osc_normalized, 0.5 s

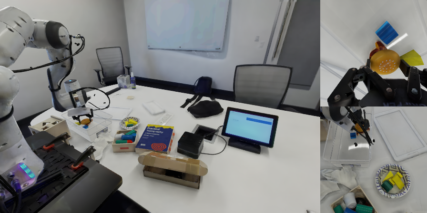R 480 368 24, 14 16 -98, -74 68 0, 70. Camera -65 -626 639, 76 46 -46, 51 -86 -3

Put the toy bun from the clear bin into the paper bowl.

[-0.056, -0.067, 0.355, 0.000, 0.000, 0.000, 0.33]
